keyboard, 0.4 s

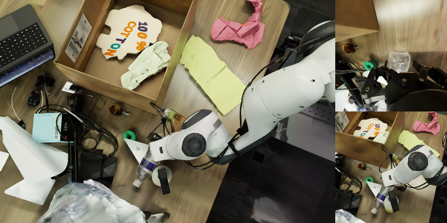R -12 1125 90, -28 96 8, 82 28 -50, 87. Camera 1153, 1 98 20, 100 -1 0

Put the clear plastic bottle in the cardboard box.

-
